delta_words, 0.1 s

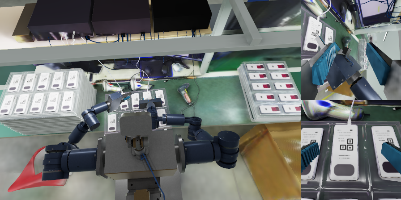R -38 1230 703, -8 68 73, 99 0 11, 87. L -169 1075 637, 74 33 59, 35 -93 8, 41. Camera 1278, -2 87 49, 100 2 0

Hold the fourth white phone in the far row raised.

R right 21 up 15 near 24 tipaway 0 open 1 L right 0 close 1
